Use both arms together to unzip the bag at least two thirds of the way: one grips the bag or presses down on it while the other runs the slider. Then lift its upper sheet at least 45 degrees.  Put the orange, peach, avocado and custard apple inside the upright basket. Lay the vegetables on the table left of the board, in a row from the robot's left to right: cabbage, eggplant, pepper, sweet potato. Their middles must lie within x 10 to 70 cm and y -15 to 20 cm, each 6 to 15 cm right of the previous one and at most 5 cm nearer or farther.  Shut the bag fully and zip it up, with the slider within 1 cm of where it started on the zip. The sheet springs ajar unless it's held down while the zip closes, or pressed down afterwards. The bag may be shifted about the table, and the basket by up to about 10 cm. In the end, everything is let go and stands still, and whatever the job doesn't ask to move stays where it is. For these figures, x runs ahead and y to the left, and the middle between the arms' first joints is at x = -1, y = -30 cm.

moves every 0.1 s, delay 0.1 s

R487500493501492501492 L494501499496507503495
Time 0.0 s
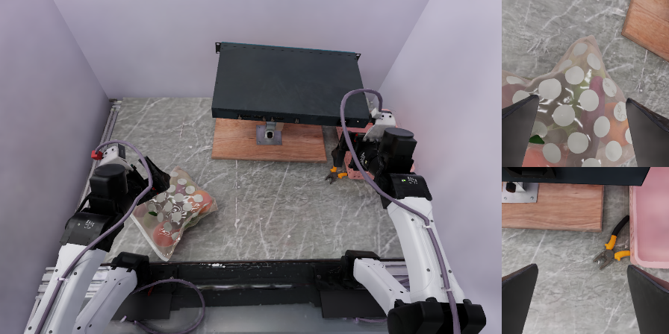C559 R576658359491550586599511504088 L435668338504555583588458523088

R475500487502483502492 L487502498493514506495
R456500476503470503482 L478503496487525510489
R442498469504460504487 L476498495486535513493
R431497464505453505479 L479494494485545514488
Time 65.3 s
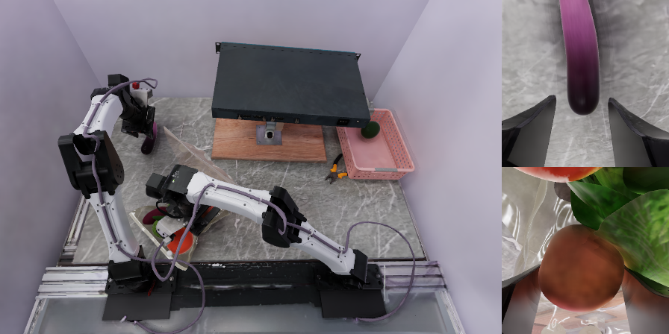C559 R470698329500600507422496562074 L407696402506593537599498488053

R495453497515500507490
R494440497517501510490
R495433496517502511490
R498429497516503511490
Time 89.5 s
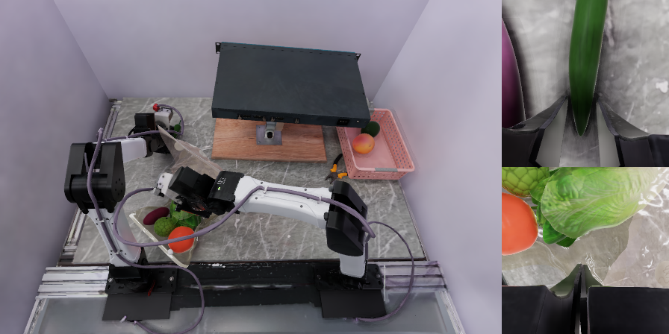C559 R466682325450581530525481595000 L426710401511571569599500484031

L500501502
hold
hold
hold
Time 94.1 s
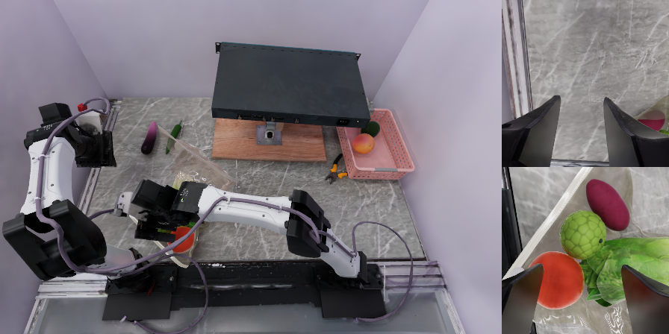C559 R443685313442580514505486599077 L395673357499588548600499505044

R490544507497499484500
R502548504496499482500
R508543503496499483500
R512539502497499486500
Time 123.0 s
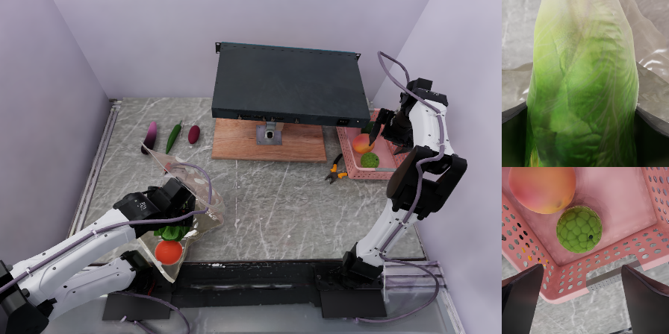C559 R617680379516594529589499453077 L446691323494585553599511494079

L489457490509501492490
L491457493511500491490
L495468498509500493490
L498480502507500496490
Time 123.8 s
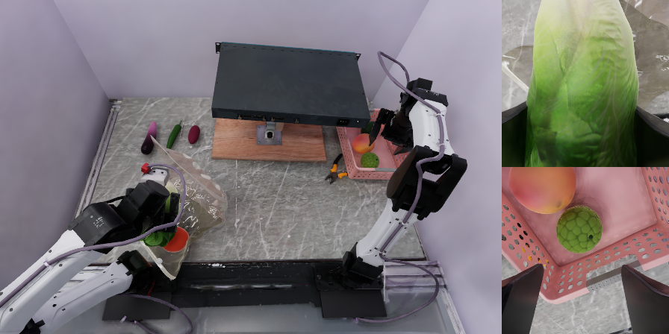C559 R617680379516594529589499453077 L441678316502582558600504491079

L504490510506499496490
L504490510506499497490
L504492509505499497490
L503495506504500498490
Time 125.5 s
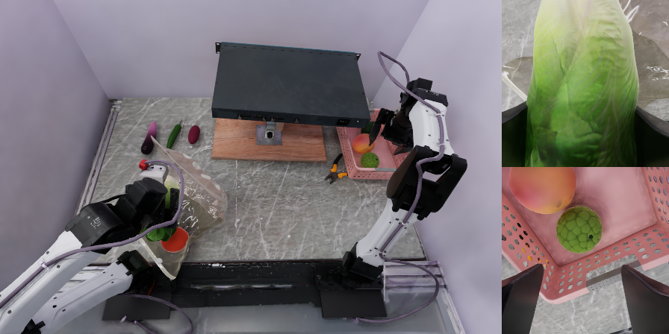C559 R617680379516594529588499453077 L442675319504578563600502492078

R465489448491515503500 L470495514495477497490
R456477431491520504500 L467491518495474495490
R452469423493524504500 L464491527495475494490
R452469420493526505500 L462492535495476493490
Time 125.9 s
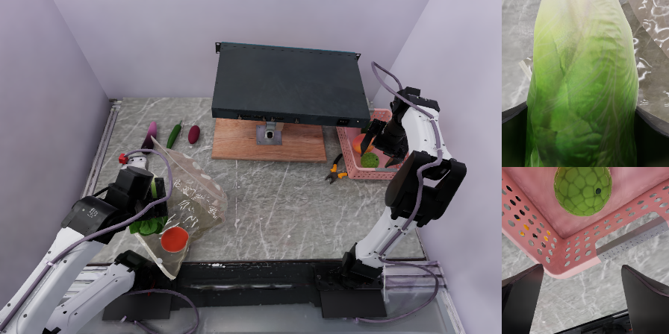C559 R607681366514597518583498444077 L431674323487580558598501520078

R447476425493522505500 L460495548497481493490
R442483428492518505500 L459496561499486493490
R436486434493508503500 L461498575502496494490
R433485440494500501500 L462499585505503495490
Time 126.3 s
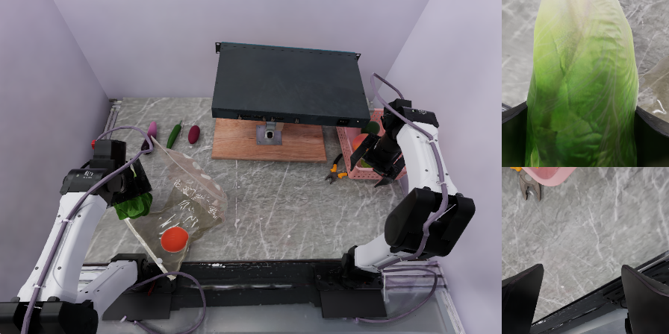C559 R592674348512599512573499432077 L417676331475586544589502546078

R432483447498488498500 L466498595509512497490
R433483452500479496500 L467498602512517499490
R439484457503471494505 L469499607514522502490
R445484463505467493505 L469499608516524504490
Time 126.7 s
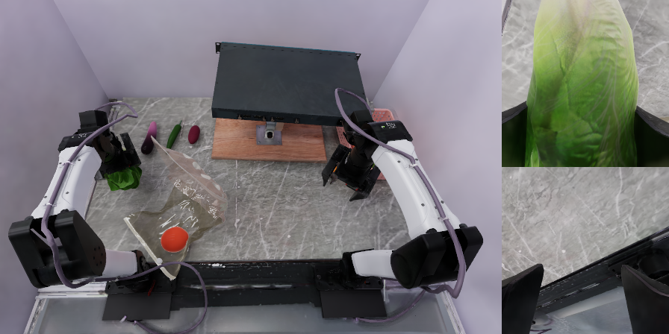C559 R565669332508599514585501447078 L402681358478588543589500545078

R449484467508464492505 L467501607518525505490
R450482470512461492500 L464503605519526506490
R447477472516458494500 L466513594517526504490
R444473474519456497500 L469523584514526503490
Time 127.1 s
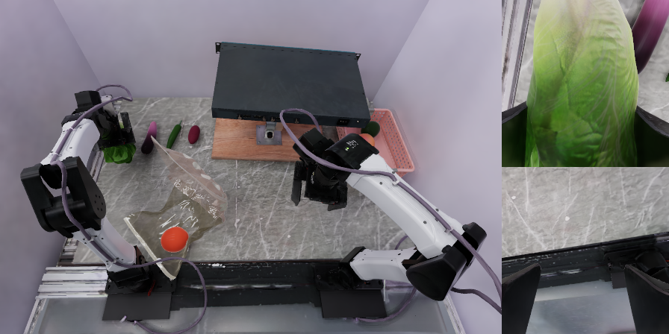C559 R545667320505597523599498489083 L391687386484583554596500528078

R443474473520457499500 L482533559511521501490
R443477474519458500500 L493539539509516500490
R439480472520459502500 L502531523509511499490
R434480470520460504500 L505524517508508499490
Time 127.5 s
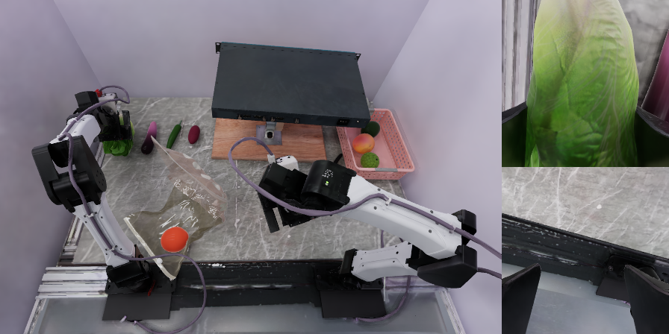C559 R526662307491593536593495536083 L383700401491580559599501513078

R428482466520461507500 L504513514507506499490
R424484464520463509500 L504507512506505498490
R420492468518469510505 L505506507504504498514
R417497472516474512505 L506506505503504497511
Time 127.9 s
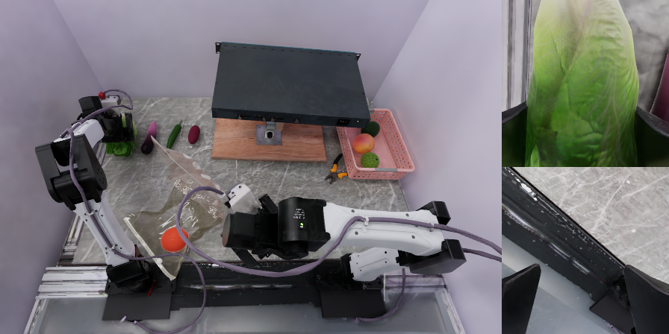C559 R506661293471587540570491571084 L383703404492577563599502511078

R414507488512481512500 L506506504502504497511
R412514500509486513500 L506505504502504497500
R414521518506492514500 L506494502501504497500
R415525530503495514500 L505482501500503498500
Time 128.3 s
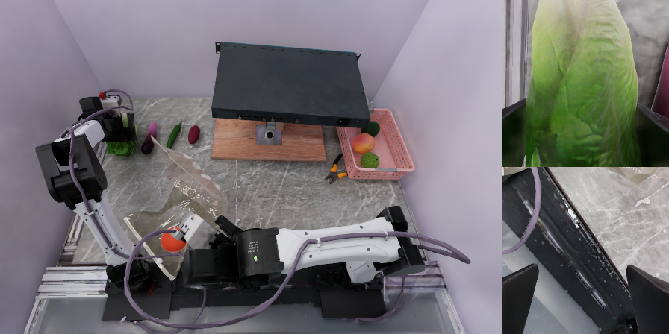C559 R487667286460583539555487583087 L383703405493576565600501509088

R419526541500496515500 L503467499
R421527545498495515500 L501452499
R429520539497493515500 L501444501
R436513532498492515500 L501442499
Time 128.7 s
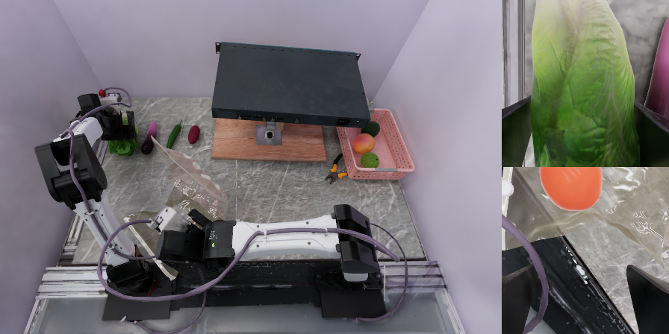C559 R465685298455581538554491583087 L384700406496577564600499507088

R453497518499493514500 L502453496
R467486509500494512500 L503463494
R478479503501496510500 L502471494
R482478503502497508500 L502474496
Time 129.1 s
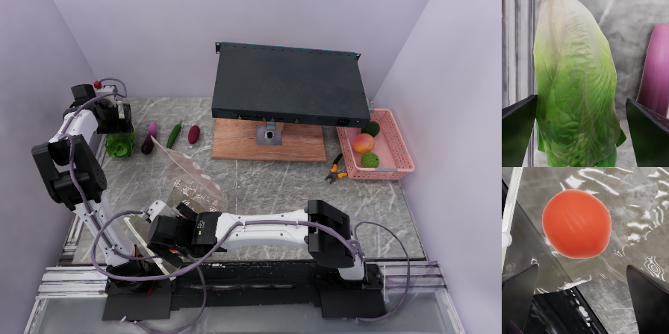C559 R455692303449579534551497586087 L384694406496577563600499507088

R486480504502498507500 L501473498
R487481505502498506500 L501472499504500501500
R489484504501499506500 L500473500504500501500
R494489504501499504500 L500477501504500501500
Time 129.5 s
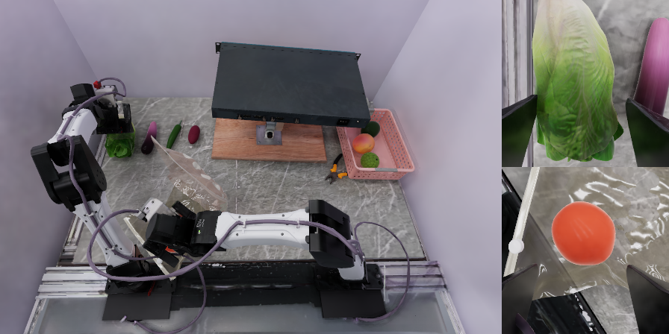C559 R452688303445577533550498587087 L385691405497578563600499507088

R498494503 L499488502
R501497502
R501498501 L500509498
R501498500 L500510498
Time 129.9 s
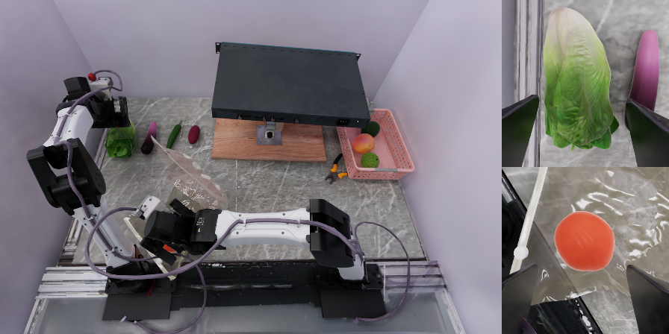C559 R451687304443575533549499587087 L384684406496575566600500507088

R502498500 L500510499
R502498500 L500509499
R502498500 L500509499
R502498500 L500509499
R502498500 L500509499
R502498500 L500509499
L500509499
L500508499
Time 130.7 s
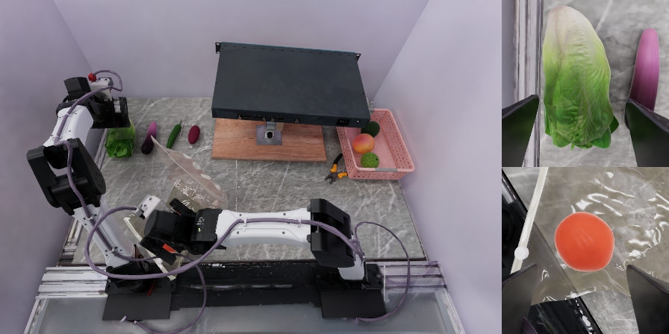C559 R451686304442575533549499587087 L384685406496575566600500507088

R502502499 L500506499
R502504499 L500503500
R502505499
R501504500
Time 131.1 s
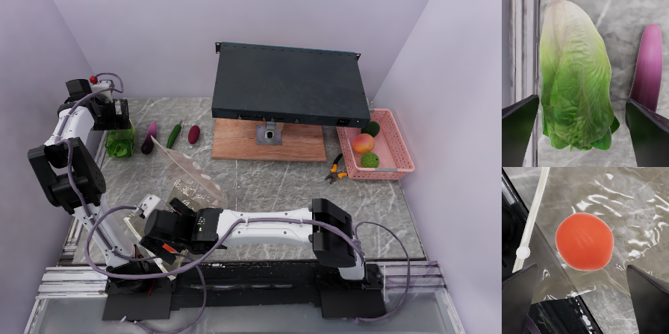C559 R451686304442574533549499587087 L385687405496576565600499507088

R501503500
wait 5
R494515503500503499500
R489528506500506499500
R485541509500506499500
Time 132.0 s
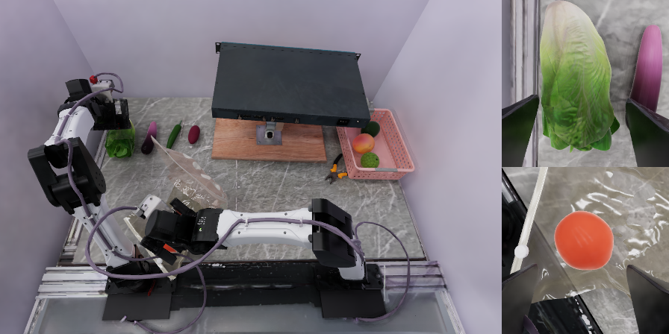C559 R451686304442575533549499587087 L385687405496576565600499507088

R482553512500506499500
R483550512500505499500
R486542512501504500500
R490527508501503501500
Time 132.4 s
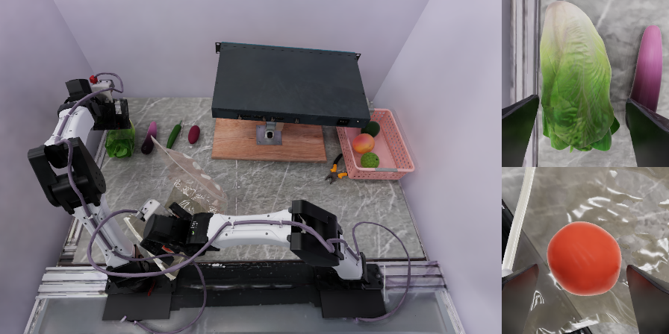C559 R447698306444576534552499586087 L384687405496576565600499507088

R493517505501503501500
R495513503
R497512503
R498513503501502499460
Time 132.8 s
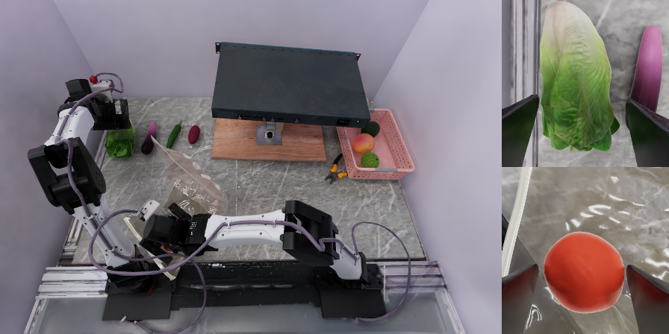C559 R445700307443575535552500585087 L384687405496576565600499507088

R499514503501502498460
R499513503501502498460
R500511502501502498460
R501510501500501498460
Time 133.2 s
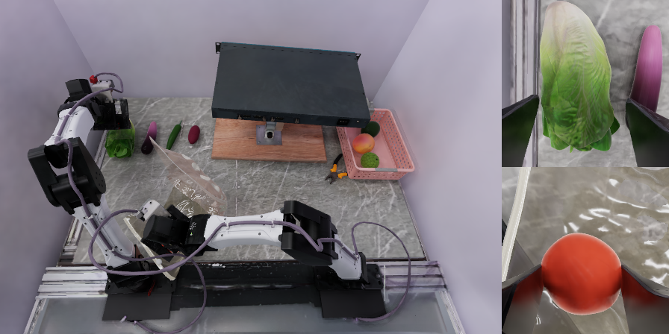C559 R444701307443574536553500585072 L384687405496576565600499507088

R502510501500501497460
R506500498
R510490496500500497490
R513476493500500497490
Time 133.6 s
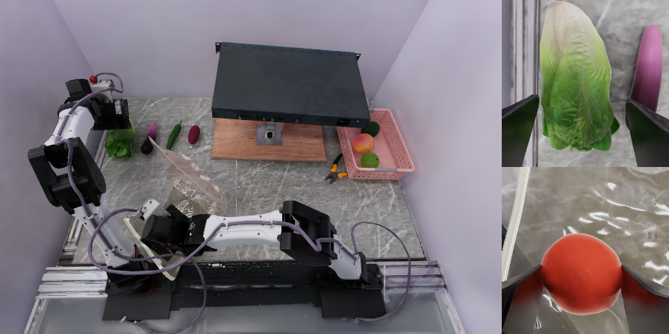C559 R444701308443573537554500584072 L384687405496576565600499507088

R516463492500499497490
R518450490500499497490
R517438490
R510440492
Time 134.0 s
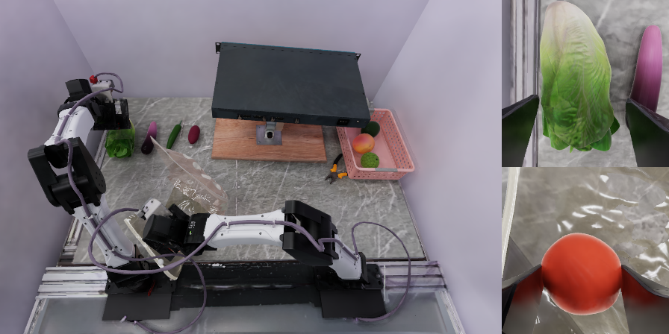C559 R447700308447576537555497583072 L384687405496576565600499507088

R504446493501498504490
R503457492501498504490
R502466492500498504490
R500467493500498505490
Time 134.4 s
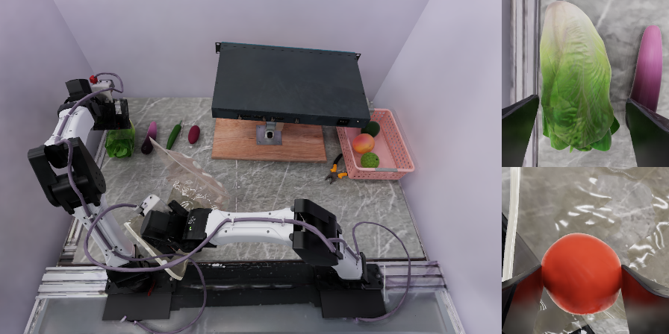C559 R449694308449578537555496583072 L384687405496576565600499507088

R498465493500498506490
R497466493500498506490
R496471494500498506490
R497482497500499504490
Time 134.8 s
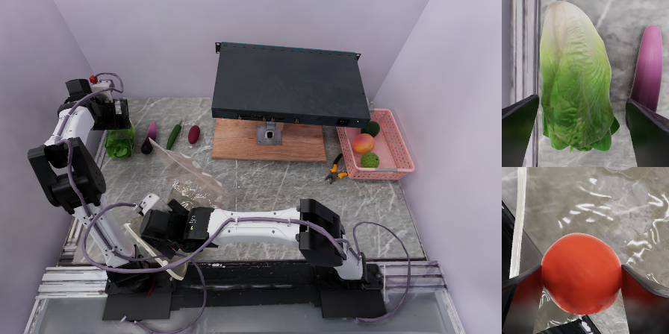C559 R449688306447576537555497584072 L384687405496576565600499507088

R500498499
R501509500
R501511500
R501510500
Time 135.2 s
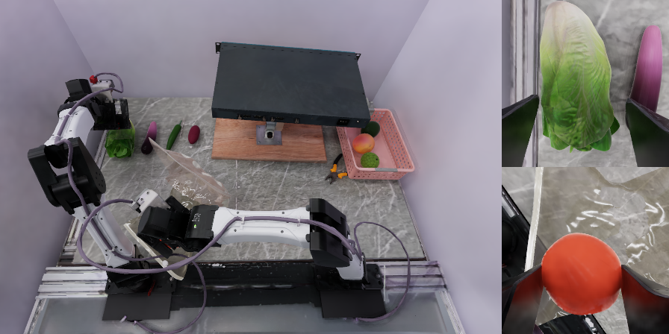C559 R449683306444574537554499584072 L384687405496576565600499507088

R501510500
R501510500
R501510500
R501510500
R501509500
R501508500
R501505500
R501502500
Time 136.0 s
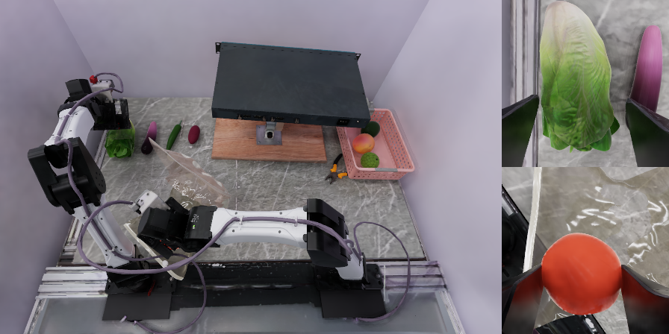C559 R449684306444575537554499584072 L384687405496576565600499507088

hold
hold
R512489497500501500490
R524476494499503501490
R542457489499505502490
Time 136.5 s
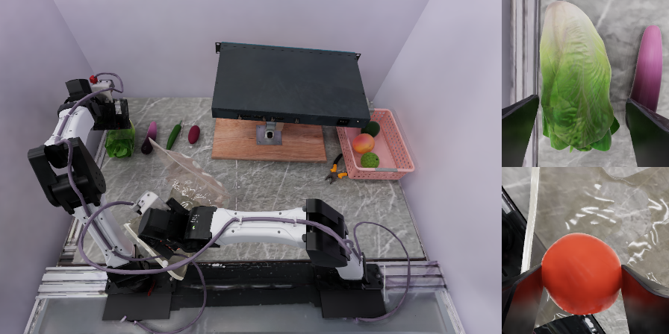C559 R449685306445575537554499584072 L384687405496576565600499507088

R555432484499508505490
R563419480500510508490
R569422480501512508490
R578443487502516504490 L502489487500500502500
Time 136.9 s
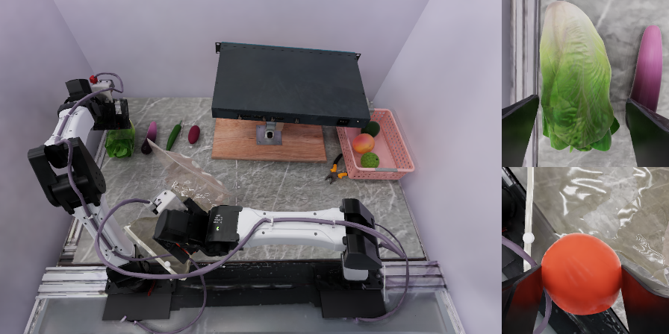C559 R464672300446575537558502582072 L384687405496576565600499507088

R584461496502519500490 L505478475500501503500
R587476511501524497490 L510471448496502502481
R588482523501527496490 L512459430493502502481
R587487536500530496490 L513460412490502501468
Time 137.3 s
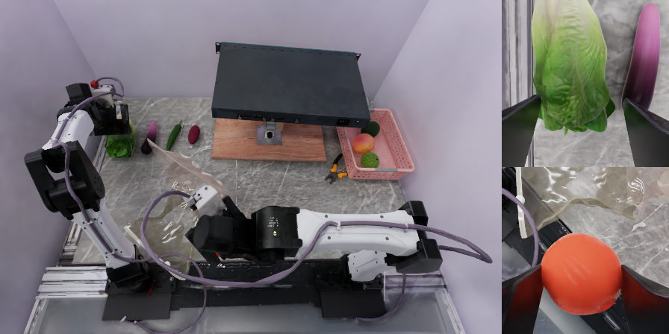C559 R486659296449574544568504573072 L387685397497578562600499506077

R587492545499533495490 L515471402487503499481
R589498554496538494490 L518486398485503498479
R591501556494540493490 L521495399485503498492
R593505553490542493490 L521498414487503498494
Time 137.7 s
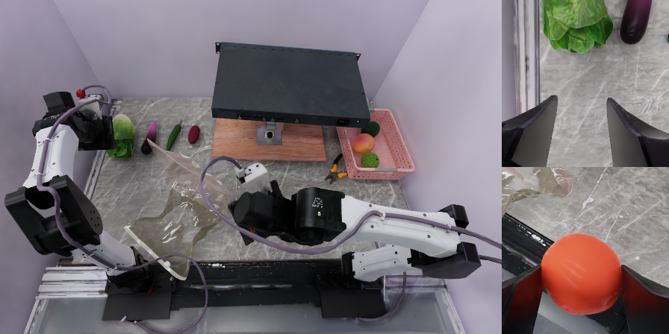C559 R510657309467577554588504548072 L390674371495582557600500507047

R593506548488543494490 L520498429489503498500
R588507538486542497490 L513499456492503498500
R583507531486541500490 L509503474493503498500
R577506525487539503490 L506506486494503498500
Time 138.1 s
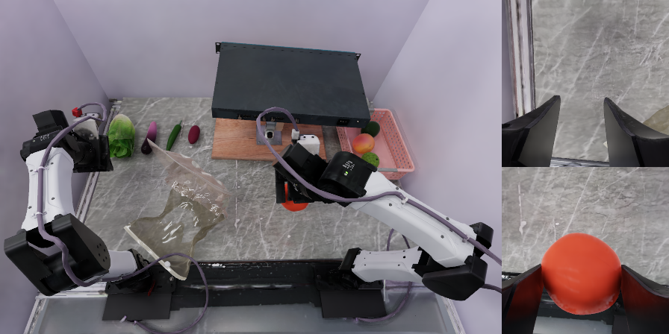C559 R536658327497584555600502502072 L394672352495586551600501507044

R574504523489538505490 L505506491495503498500
R572503523492537506490 L504505492496503498500
R571501524495536506490 L504505493497503498500
R571501526499534504490 L504504494497502498500
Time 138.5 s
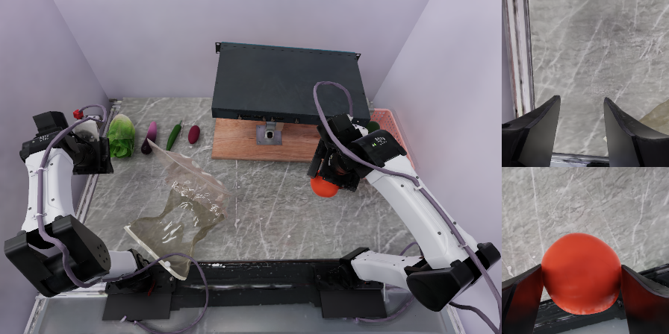C559 R560660338515589543590506457072 L394672350496587550600501506044

R569500529501531503490 L503503496
R569497534506528500490 L502501498
R570494538510526497490
R571490543513524493490
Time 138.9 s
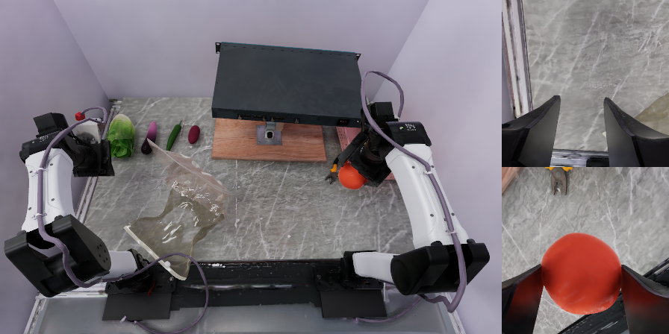C559 R583663345527591533568506427072 L395673349498588547600499505044

R573488546515522489490
R575487551516521484490 L499500502
R577488553517521480490 L499500502
R575489560518520477490 L499500502
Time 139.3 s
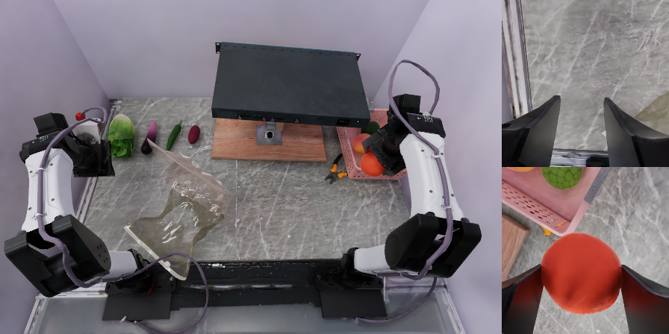C559 R603665357540586532549509413072 L395673349499588547600499504044

R575489565520519476490
R570495568520517477490 L499500502
R567500569520516479490 L499499502
R558502559517513484490 L499499501
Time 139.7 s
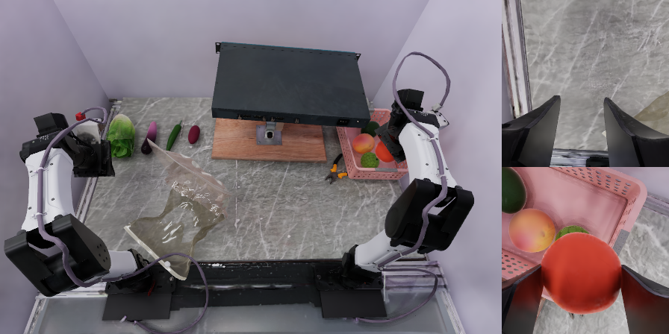C559 R620671374558574533537511408072 L395674349499588547600499504044

R551502549515510488490 L499498501
R537491532513507491490 L499498501
R527481520511505492490 L499498501
R518475512509504493490 L499498501
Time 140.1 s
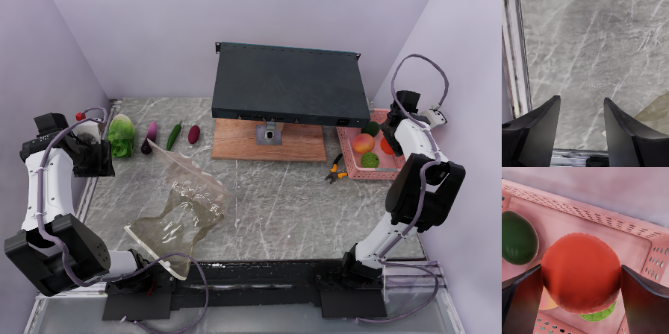C559 R631680386565568533531515406072 L395674349499588547600499504044

R514475508507503493490 L499498501
R513477506506503494490 L499498501
R512478505505503494490 L499499501
R511481504504502495490 L499498501
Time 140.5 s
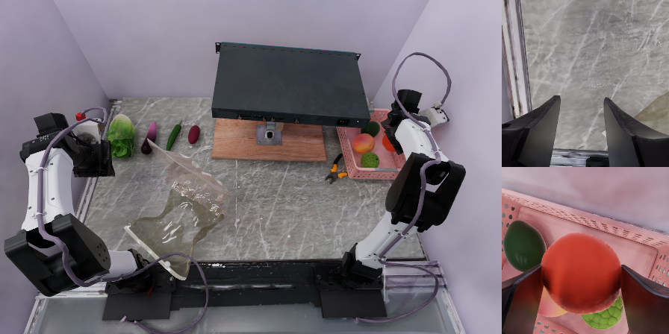C559 R633678388567565535531519407072 L395674349499588547600499505044

R508486501503502496490 L499499501
R505492499 L499499501
R501496498 L499499501
R499497499 L500499501
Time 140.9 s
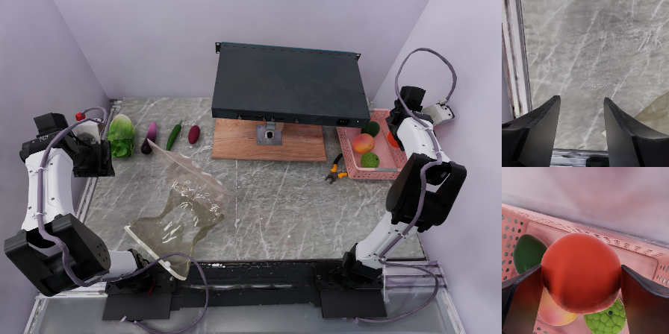C559 R635674389571561536530520407072 L395674349499588547600499505044

R498498499
R498498499
R498498499
R498498499
hold
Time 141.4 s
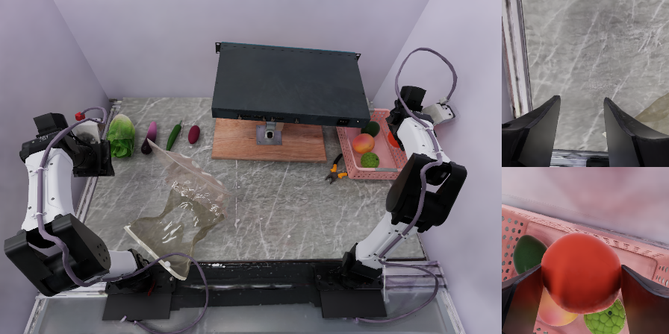C559 R636674388571561536530520407072 L395674349499588547600499505044

hold
R499503499
R499504500
R499503500
R498519500
R498534501
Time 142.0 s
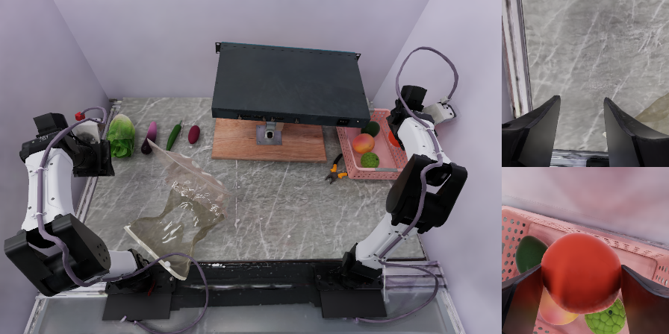C559 R636673388571560536530521407072 L395674349499588547600499505044

R497551502
R497561504
R498563508
R498566510
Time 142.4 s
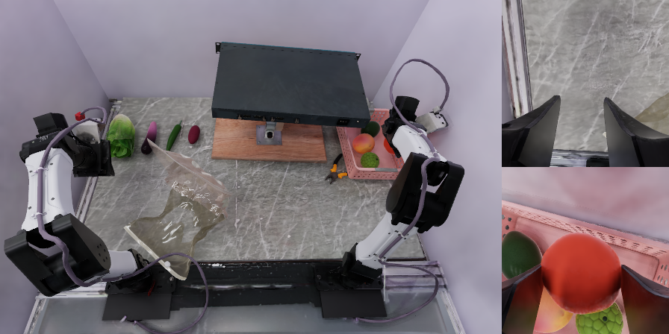C559 R635684387571561536530520407072 L395674349499588547600499505044

R499557509
R499546507
R499529507
R499519505
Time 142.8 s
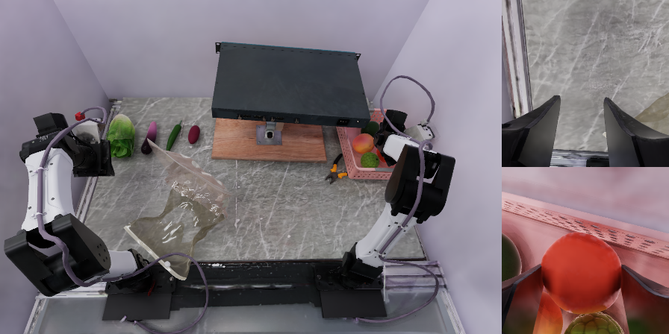C559 R635698388571561535530520407072 L395674349499588547600499505044

R498515503500500501514
R497516500498500502512
R496518499497500502512
R496518499497500502500
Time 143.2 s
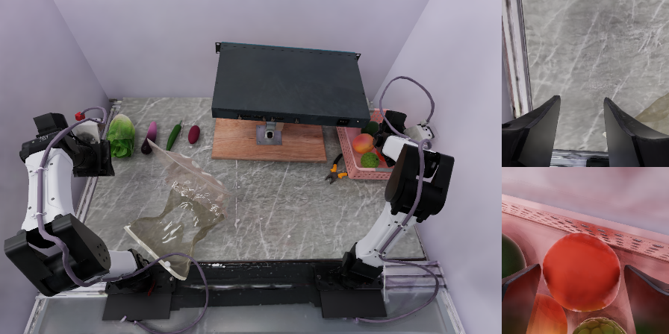C559 R636697390571559537530522407083 L395674349499588547600499505044

R496517499497500502500
R497513498
R497507498
R497487497
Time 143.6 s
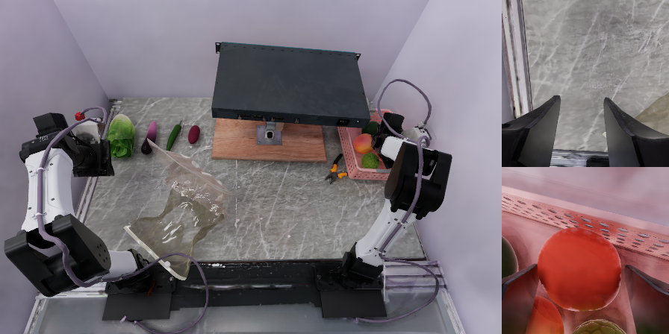C559 R636701390571561536529520407083 L395673349499588548600499505044

R498469495
R498449493
R499429492
R492416486506496499500
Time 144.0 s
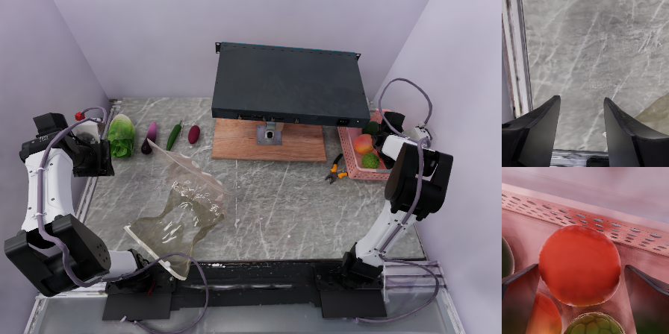C559 R635698388570563533529518406083 L395673349499588548600499505044

R485414476510493498500
R467432457510488497500
R453451445507484496500
R439474442503479494493
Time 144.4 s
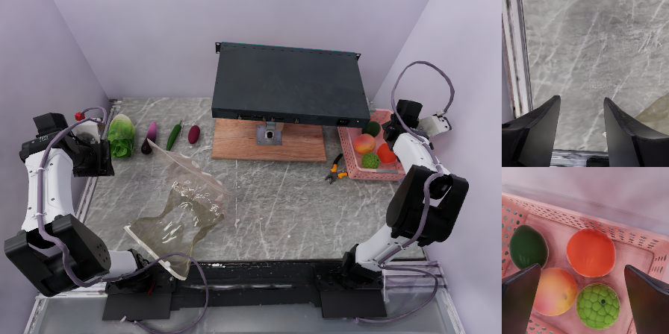C559 R630675380570557543533527410083 L395673349499588548600499505044

R434482449502476493493
R431487458502472491490
R431488464503469491495
R428488470504465490492
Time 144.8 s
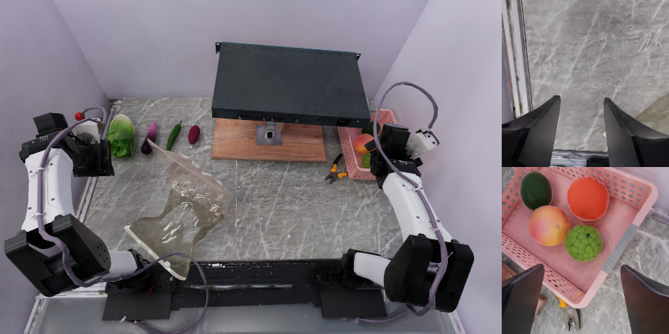C559 R609670364561551560554528421074 L395673349499588548600499505044

R425489474505462490495
R418487476508457490491
R413486477510453489495
R410482475513450490492
